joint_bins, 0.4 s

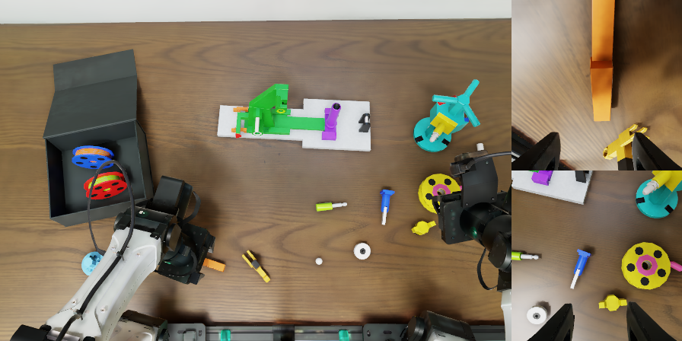R joints -16 52 50 -56 -16 -22, 234 -270 212, 56 11 -82, 19 -98 0, 33. L joints -15 73 34 -51 19 -82, 151 156 59, -9 -31 -95, 94 -35 2, 44. Camera 42 40 915, 33 2 -94, 0 -100 -2

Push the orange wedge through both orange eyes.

128 128 128 128 128 128 93 127 128 129 127 128 129 124
